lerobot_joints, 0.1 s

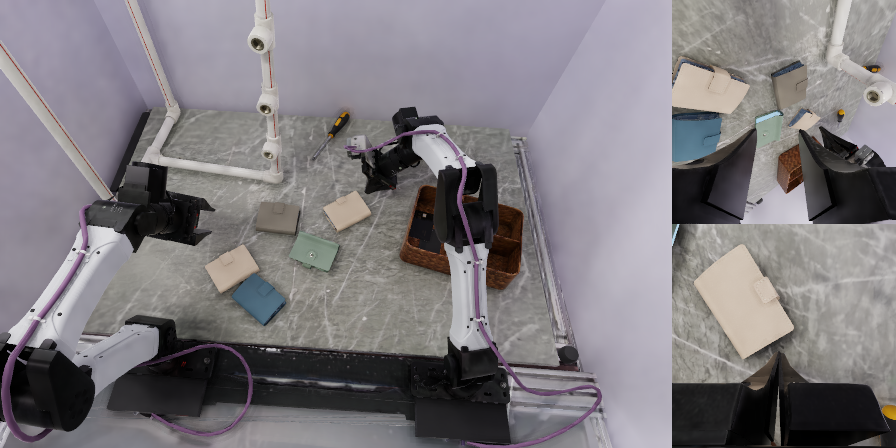R joints 14 137 115 -60 -43 -77, 452 -99 58, -6 68 -73, 100 8 0, 0. L joints -4 56 47 -47 2 -86, 256 248 171, 56 -6 -83, 82 -13 56, 44. Camera -180 -46 910, 52 2 -85, 7 -100 2
{"right_j1.pos": 14.1, "right_j2.pos": 136.9, "right_j3.pos": 115.0, "right_j4.pos": -59.6, "right_j5.pos": -42.6, "right_j6.pos": -77.1, "right_grip.pos": 0, "left_j1.pos": -3.8, "left_j2.pos": 55.7, "left_j3.pos": 47.0, "left_j4.pos": -47.0, "left_j5.pos": 1.6, "left_j6.pos": -85.8, "left_grip.pos": 49}

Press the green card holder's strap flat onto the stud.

{"right_j1.pos": 13.7, "right_j2.pos": 138.4, "right_j3.pos": 115.3, "right_j4.pos": -61.3, "right_j5.pos": -43.4, "right_j6.pos": -79.7, "right_grip.pos": 0, "left_j1.pos": 10.7, "left_j2.pos": 53.4, "left_j3.pos": 48.4, "left_j4.pos": -53.2, "left_j5.pos": 9.6, "left_j6.pos": -75.0, "left_grip.pos": 50}
